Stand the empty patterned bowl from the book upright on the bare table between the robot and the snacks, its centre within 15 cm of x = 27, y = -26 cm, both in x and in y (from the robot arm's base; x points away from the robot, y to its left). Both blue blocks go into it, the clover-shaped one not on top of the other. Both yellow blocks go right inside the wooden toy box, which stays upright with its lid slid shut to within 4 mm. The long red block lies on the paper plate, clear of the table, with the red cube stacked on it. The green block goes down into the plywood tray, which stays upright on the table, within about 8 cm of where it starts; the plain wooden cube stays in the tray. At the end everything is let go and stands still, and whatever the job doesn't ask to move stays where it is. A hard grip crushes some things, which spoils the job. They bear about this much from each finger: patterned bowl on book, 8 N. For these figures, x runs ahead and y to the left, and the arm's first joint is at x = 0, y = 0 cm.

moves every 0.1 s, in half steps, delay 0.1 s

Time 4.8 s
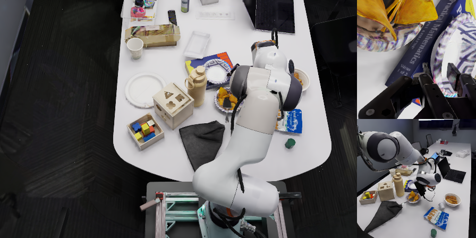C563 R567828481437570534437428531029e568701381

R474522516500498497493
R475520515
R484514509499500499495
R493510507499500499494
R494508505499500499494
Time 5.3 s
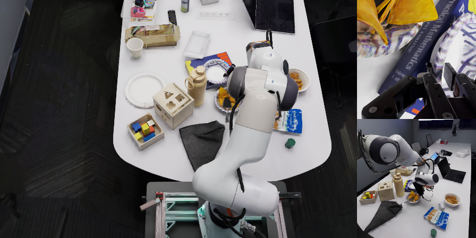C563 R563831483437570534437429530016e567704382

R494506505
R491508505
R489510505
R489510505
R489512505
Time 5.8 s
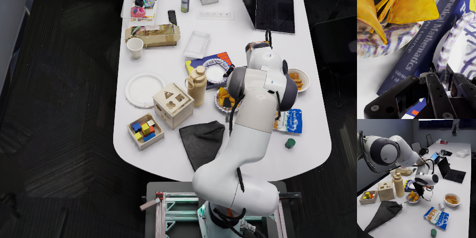C563 R563831484437570534437428530016e567705382

R490510504
R493508504
R494504503
R497502503
R497502503
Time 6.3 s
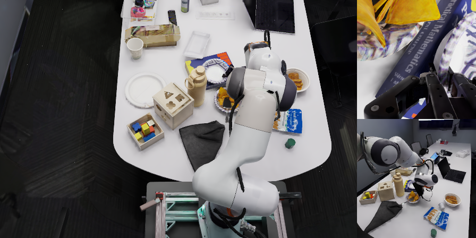C563 R562832485437570534437429530016e567706383

R496502501
R496504501
hold
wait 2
R504502499
R503502497
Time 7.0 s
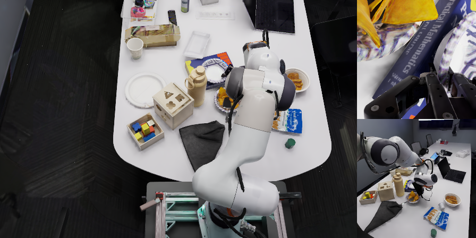C563 R561832485438570534436429530016e566706383

R503502497
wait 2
R499504499
R496506498
R493506501
R491508503
R491508503
R491508503
R490508501
R492508500
R492508500
R494508500
R494508500
R494508500
R496508498
R496508498
R496508498
R496508498
R496508498
R496508498
R493504501
R491498503
R490490504500500503500
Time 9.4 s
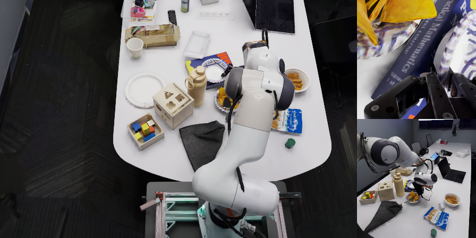C563 R560832486438570534436429530015e565706383

R489484505501500507500
R490474507500500511500
R491466505501500516500
R496442501502498514500
R504418496502498511500
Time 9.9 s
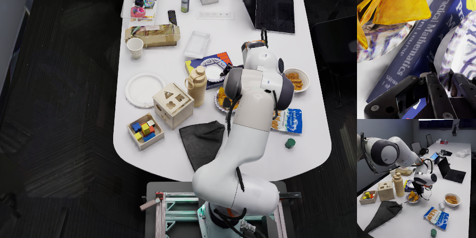C563 R559832486436569534438428531015e565705383

R523388475503500509500
R538362453501500507500
R561362413498500504500
R576372377499498501500
R587402347496498498500
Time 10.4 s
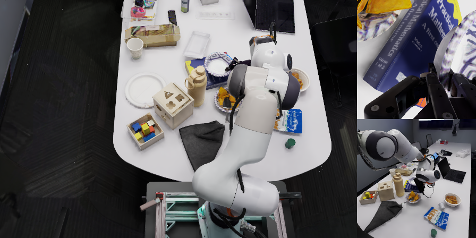C563 R568817484437568537440427533015e568696378

R588428330497496497500
R579450321497494497500
R571460318497494497500
R558462317499492499500
R549460315499492499500
